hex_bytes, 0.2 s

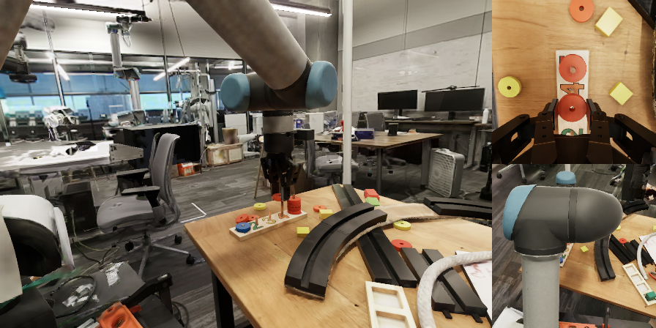R 76 218 636, 0 100 0, 53 0 -85, 34. Camera 302, -1 22 98, 100 5 0

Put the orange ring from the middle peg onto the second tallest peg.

8057F9800800800800CC4
